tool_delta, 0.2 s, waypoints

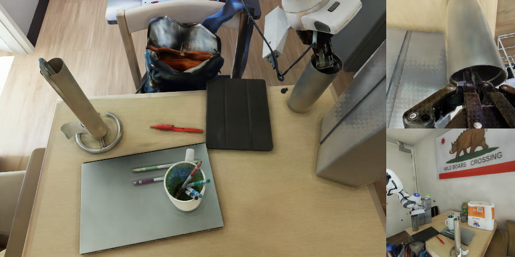R 333 480 420, 57 82 -8, 18 -4 98, 7. Camera 667, -1 89 45, 100 1 0

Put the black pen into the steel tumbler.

R503498503503501498515
